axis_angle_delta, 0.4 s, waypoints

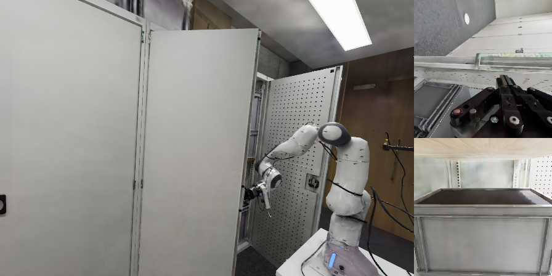R 439 299 417, 21 92 -33, 15 30 94, 1. Camera -156 972 854, 81 -58 -8, -57 -82 9

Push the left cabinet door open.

position: -1.9 2.1 0.5; rotation: -0.64 0.10 0.76 5.0; gripper: 0.1
